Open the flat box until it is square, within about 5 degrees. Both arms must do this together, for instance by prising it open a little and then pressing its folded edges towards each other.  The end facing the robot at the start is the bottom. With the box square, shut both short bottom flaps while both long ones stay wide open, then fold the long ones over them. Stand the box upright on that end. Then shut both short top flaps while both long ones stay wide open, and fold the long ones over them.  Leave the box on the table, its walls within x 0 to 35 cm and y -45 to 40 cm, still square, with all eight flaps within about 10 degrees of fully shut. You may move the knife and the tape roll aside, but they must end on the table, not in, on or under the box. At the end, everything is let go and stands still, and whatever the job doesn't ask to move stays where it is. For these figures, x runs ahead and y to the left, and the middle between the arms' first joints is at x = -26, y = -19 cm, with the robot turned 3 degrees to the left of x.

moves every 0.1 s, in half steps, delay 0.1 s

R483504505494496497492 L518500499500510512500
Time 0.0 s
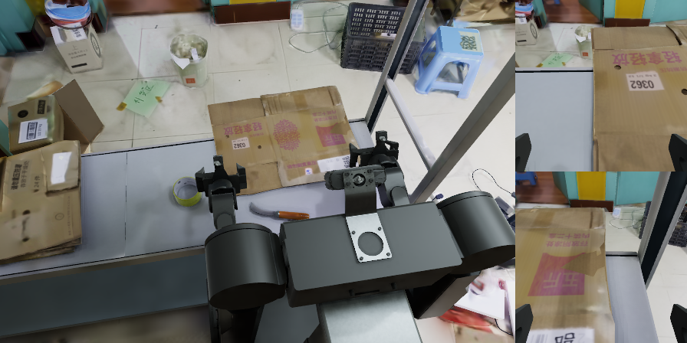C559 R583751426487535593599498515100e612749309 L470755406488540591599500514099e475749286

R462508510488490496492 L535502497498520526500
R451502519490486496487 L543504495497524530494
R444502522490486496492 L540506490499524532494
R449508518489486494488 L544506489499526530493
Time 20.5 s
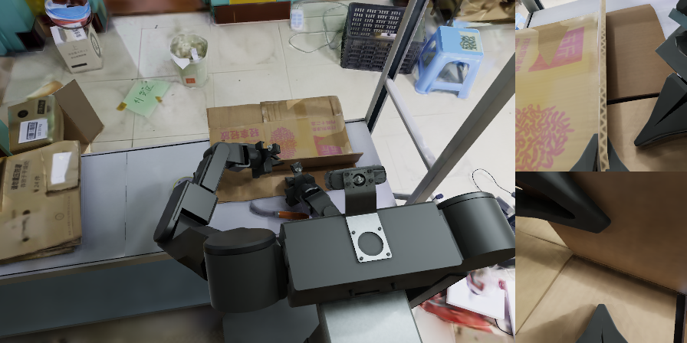C559 R521776408456550575586501550000e599750319 L519761414582552522511523403002e444723340

R505510509 L502496500
R505510509 L502496500
R505510509
R505510507
R505510507
R505510507
R506510503
R506510501
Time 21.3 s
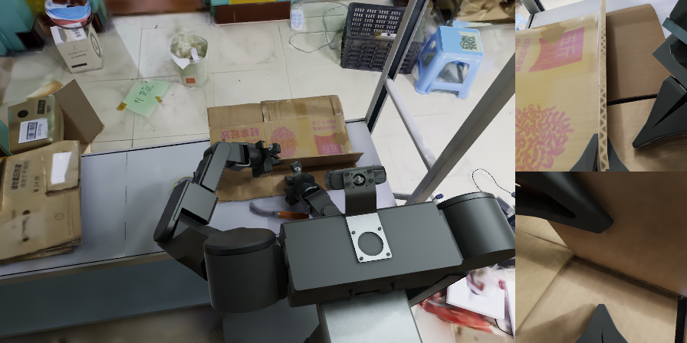C559 R521776409456550575586500551000e599750320 L519761414582552522510524403002e444723341

R506510501
R506508501
R508510501
R506510501
R508510501
R506510501
R506510501
R506510501 L498486498
R506510501 L496468497
R508510501 L494454497
R508510501 L490448498
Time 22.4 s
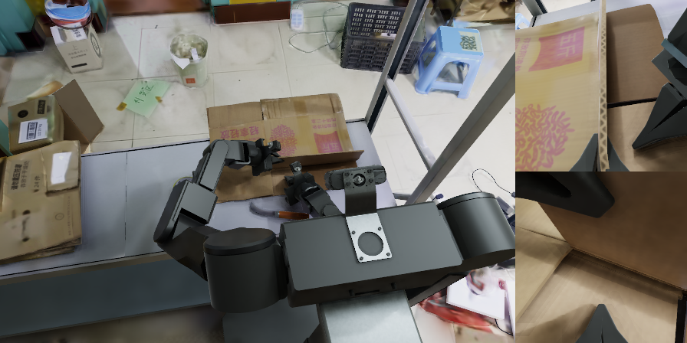C559 R521776409456550575586500551000e599750320 L519757414582553522511523403002e443723340

R506510501 L483438495504500499498
R506510501 L479430495506500499498
R506510499 L469426489514502500498
R506510499 L461422488522502501498
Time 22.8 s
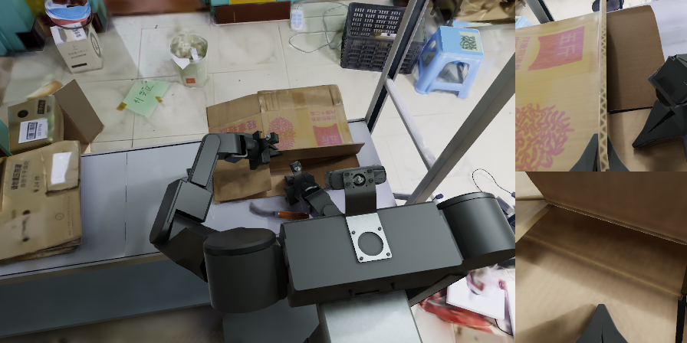C559 R521776409456550575586500551000e599750321 L516747413582553523511524404002e440721339

R506510499 L452422484528500502498
R506510499 L448424482530500501498
R506510499 L441434479530500503498e444472455
R506510499 L435442478528500502498e443470451
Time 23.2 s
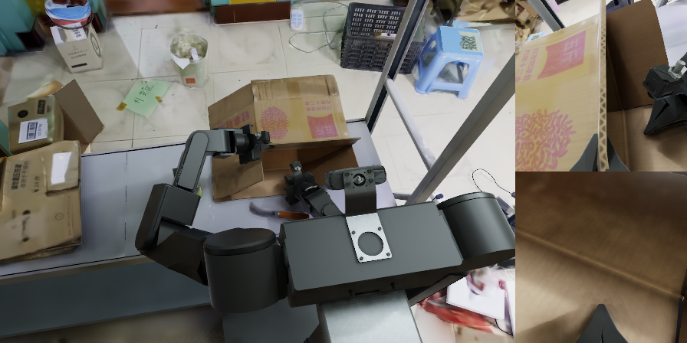C559 R521776409456550575586500551000e599750321 L509733410582549530509541409002e433718334

R506510499 L431448477528498504498
R505510497 L426456478526496504498
R505510497 L448472486518498503498
R506510499 L441476489517496505498
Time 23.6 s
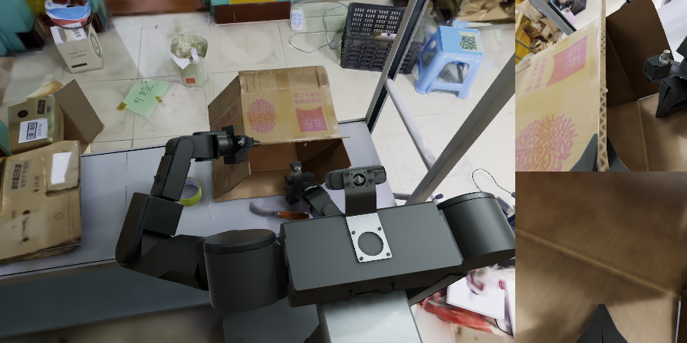C559 R521776409456550575586500551000e599750321 L499724406582543537508556418002e425714325

R504508499 L427476487521496505498
R506510499 L433480486515496504498
R506508499 L433484489517494505498
R506508499 L427492491519494505498
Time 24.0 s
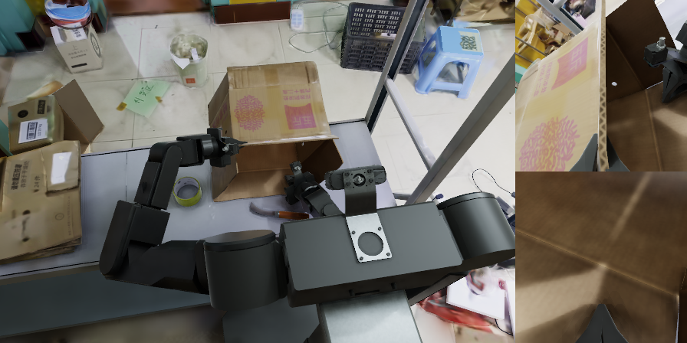C559 R521776409456550575586500551000e599750321 L490720404582538542507566426002e419710317

R506506499 L433494486511496506498
R506506499 L438494494511494508498
R504506499 L444500495511494506498
R506506499 L442500493509494506498
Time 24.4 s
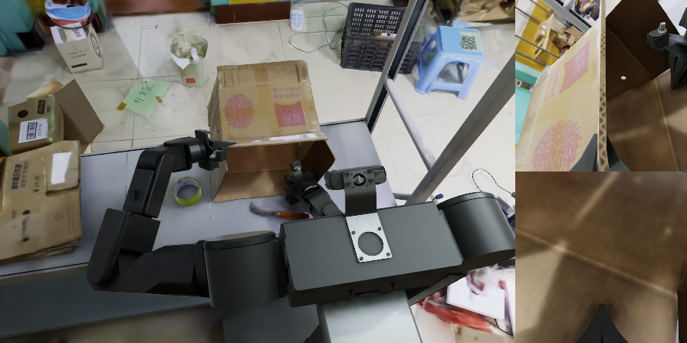C559 R521776409456550575586500551000e599750321 L482719402582534546507574433002e416707311

R504506499 L450500496505494507498
R506506499 L456500499501494506498
R504506499 L453502501501494506498
R504506499 L451502502501494506498
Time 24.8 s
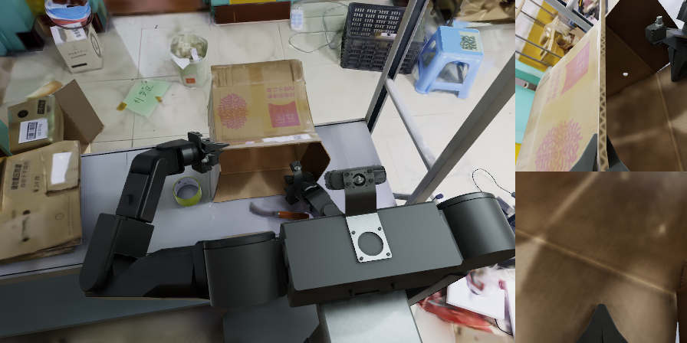C559 R521776409456550575586500551000e599750321 L478718401582533547507576435002e414705308

R504506499 L453502503499492504498
R504506499 L453502503499492504498
R504506499 L451502502499492506498
R504506499 L453502505499492506498
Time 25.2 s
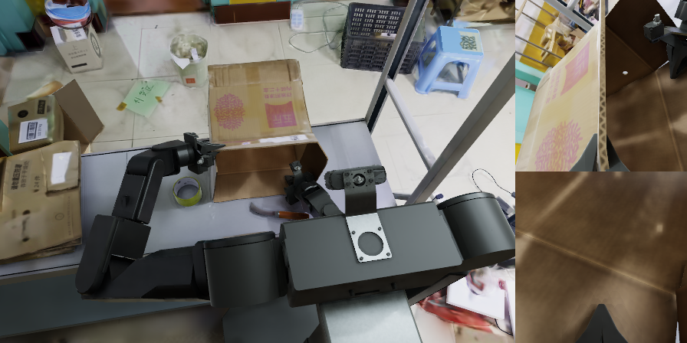C559 R521776409456550575586500551000e599750321 L476718400582532546507576436002e413703306

R506506499 L459502506499492506498
R504506499 L465504507499492506498
R504506499 L465502507499492506498
R504506499 L465502505499494506498
R504506499 L465502505499494506498
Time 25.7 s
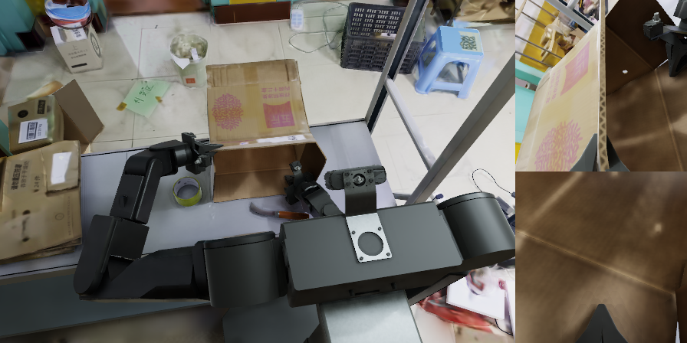C559 R521776409456550574586500551000e599750321 L474718400582532546507576435002e412702306

R504506499 L471504506501494506498
R504506499 L483504505
R504506499 L492502501
R504506499 L496502499
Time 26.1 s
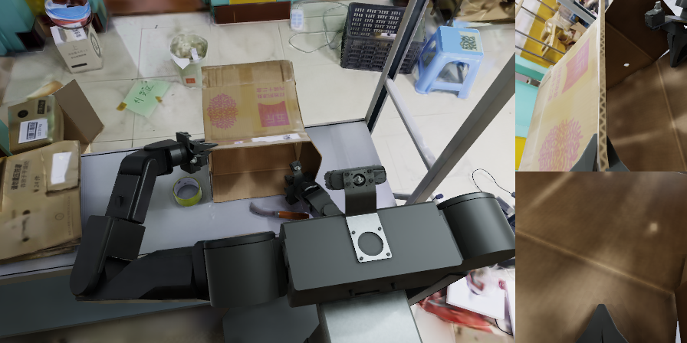C559 R521776409456550574586500551000e599750321 L471718401581534548506577436002e411701305

R504506499
R504506499
R504506499
R504506499
R498480510511500508500 L500502500498500500522
R491456521526500516500 L500502500498500500522
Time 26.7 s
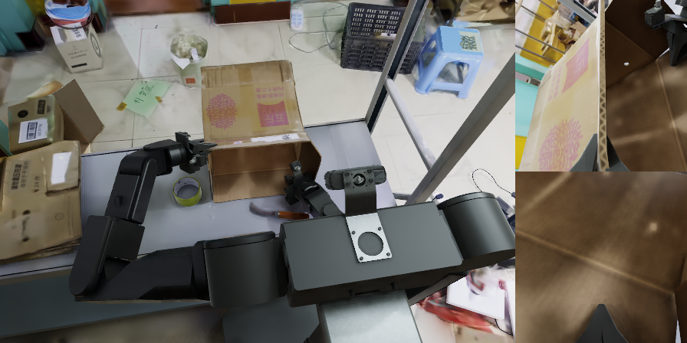C559 R521776410455549575586500551000e599750321 L470718401580534549506577436005e411700304

R495450507520502511500 L476494484498498498515
R496448487507502507500 L454486471
R496442477507500507500 L439486460498498498500
R499432467511498508500 L454498472492490487500
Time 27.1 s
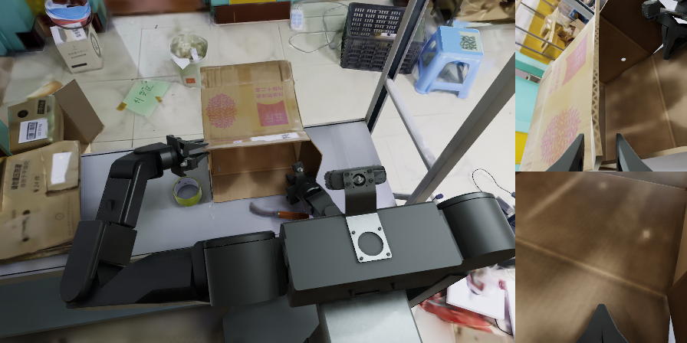C559 R522775409455544578586500551000e601750320 L463717397580534550507576436022e409697300

R502430462511498508500 L467516481484482475500
R505434456511498510500 L479528491482478473492
R505438454511496510500 L485528496482478473492
R509442453513496508500 L492526497484480473491
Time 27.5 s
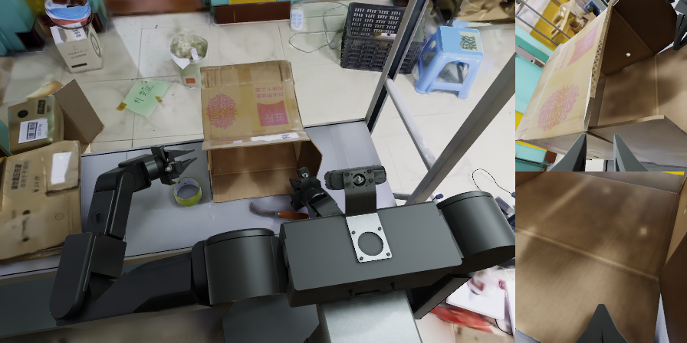C559 R525770402453542578586500551000e604750313 L455718393577529557526567431017e408695292

R509444453513498510500 L496528499484480471500
R511446455511498510500 L502532498485480469495
R517444458513496510500e536490467 L500532498485478469500
R529444472515496510500 L502532498485480469500
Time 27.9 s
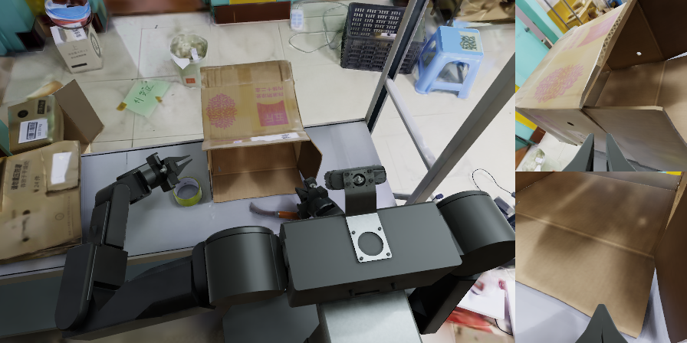C559 R529768393452540578585499553000e611749306 L452723393572523566548553430007e410699287

R537450484511496510500 L504534499485480469500
R539454496511498510500 L506534501485478469500
R542452503513498510500 L509538497484478471500
R549456510511500510500 L512536498485480469494
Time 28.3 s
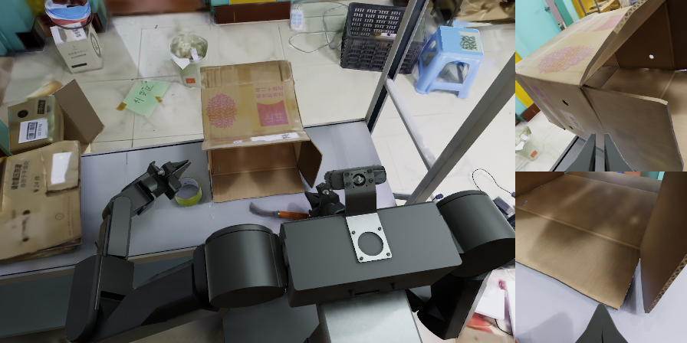C559 R536766390448536577583499556000e621746303 L451729393564518575567535435006e414704283

R549458510511500508500 L516538499485480469494
R542458515511500508500 L516540501485480469500
R537458520511500508500 L520540499485480467500
R516456537509500507500 L520542501485478469500
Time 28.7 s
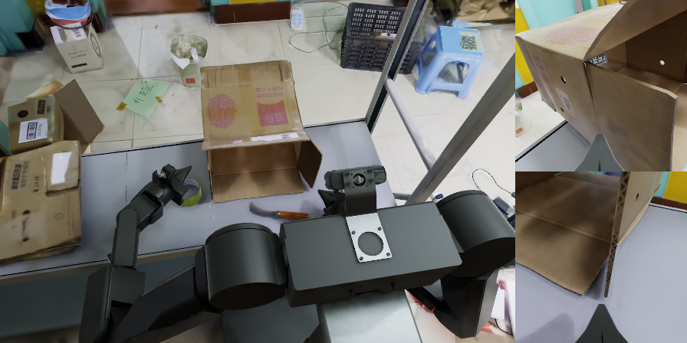C559 R547766392447534577582499557000e629742304 L451735393554516582581514443000e419711280

R497458548509500507500 L524542500487480470500
R481454556511500508500 L527534498488482472500
R481460554509502507500 L526528500490484474500
R479464541507502509500 L524520500493488479500
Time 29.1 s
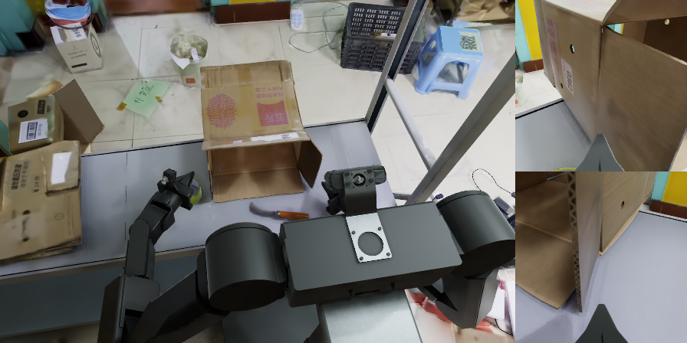C559 R548765398446534577582499557000e631742309 L452744394543518588590494457000e425718277

R480466527507502509500 L524506500498496486500
R476462525509500509500 L524502500498496486500
R474460524509500509500 L522504501498494486500
R476458527507502509500 L526506500498496486500
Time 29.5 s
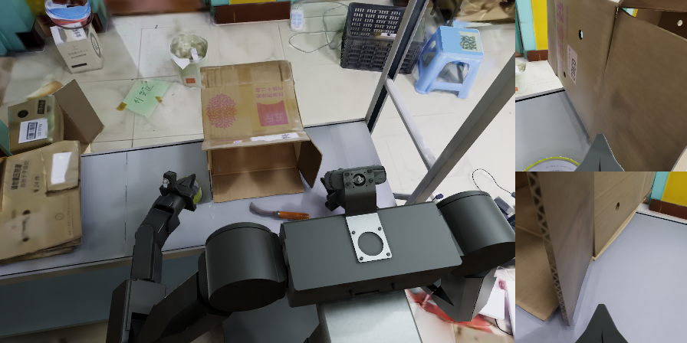C559 R548766402447534577582498557000e630742312 L452747394539519590592485463000e428721276

R474458524507500509500 L526506500498496486500
R474458524508500511500 L524504500498496486500
R476460525509502509500 L526506500498496486500
R475460520507502509500 L524502500500496488500
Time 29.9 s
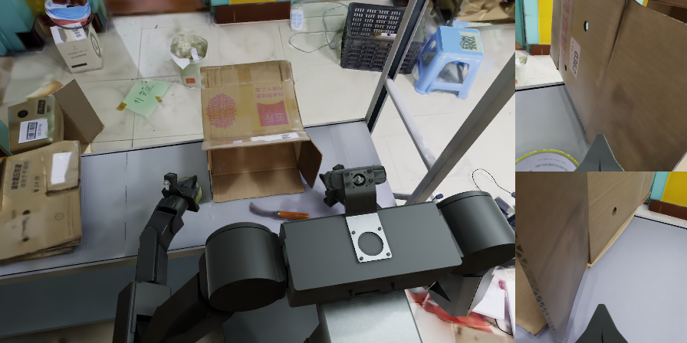C559 R547766405447534577582498557000e629743315 L453749394536520591592479468000e430723275

R475458514509500509500 L524498500502500490500
R478458511509500509500 L524494500503502492500
R480460509509500509500 L520494501503502494500
R480460509509500509500 L520494501503502494500
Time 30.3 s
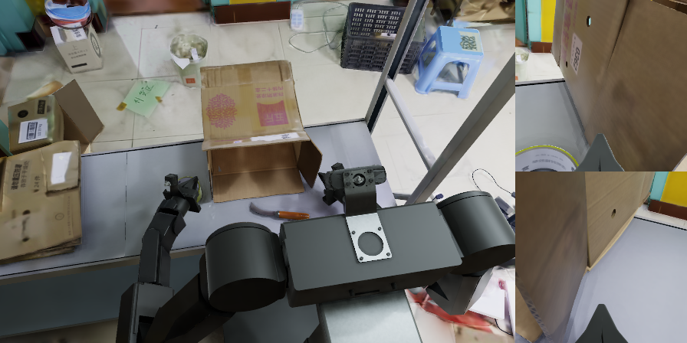C559 R547766406447534577582499557000e628743316 L453750394535520592593477470000e431724275

R480460509507500509500 L520494501503502494500
R483464507507500507500 L518494501
R489472506505500505500 L510494502
R494482501 L504496501
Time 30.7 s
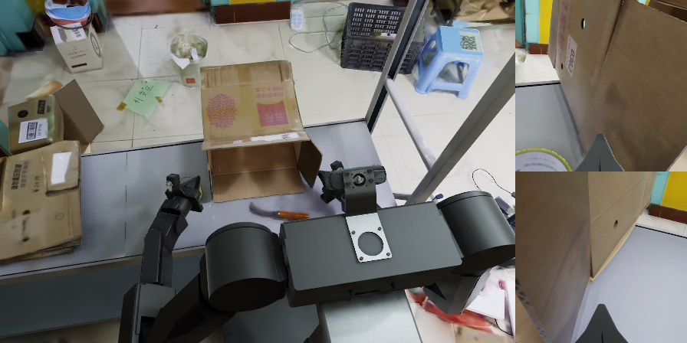C559 R545763407446532578582500557000e626744316 L455750394535518592592476469000e432725275

R498488502
R498494500
hold
hold
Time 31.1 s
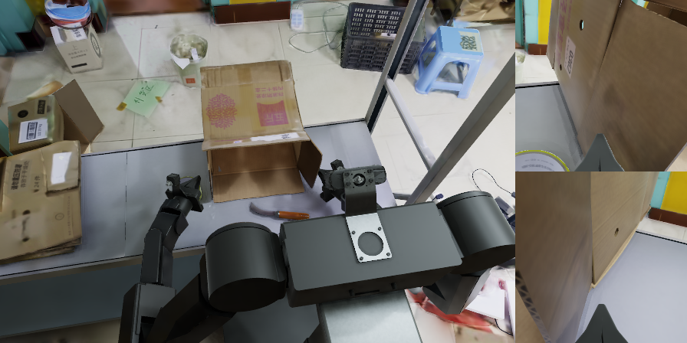C559 R544762407446530578582500557000e625744316 L455749394536518592592475469000e433726274

R475498490 L523500497494492487500
R455498479 L545500495490484474500
R434498469 L568498494493486469500
R431506463500494502500 L562496502493486469500
R431510475498494502500 L552494514492486470500
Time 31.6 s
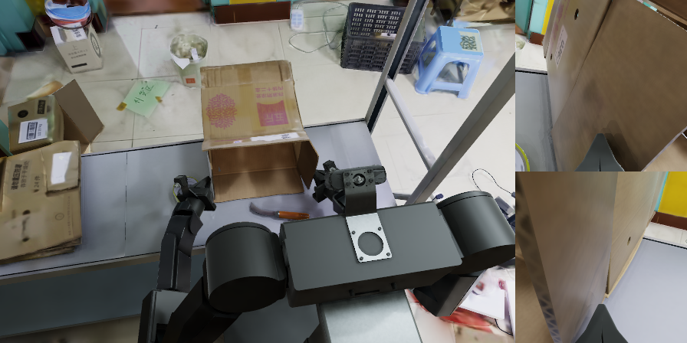C559 R537760406447528580583499555000e619746315 L464750394529518594588457481000e442732273

R433516489 L553494521493488469500
R434518508 L550496530493488467500
R434518518 L542490541495486467500
R445520528 L534486552496490471500
